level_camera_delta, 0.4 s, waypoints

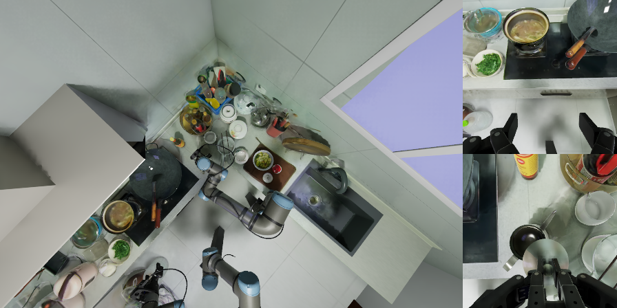R -205 1237 75, -15 98 14, 67 0 74, 16. L -470 1039 -590, -37 88 31, 67 2 74, 87. Camera 1453, 0 100 10, 100 0 0

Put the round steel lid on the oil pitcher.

R472505498500500500484 L500500500500500500501
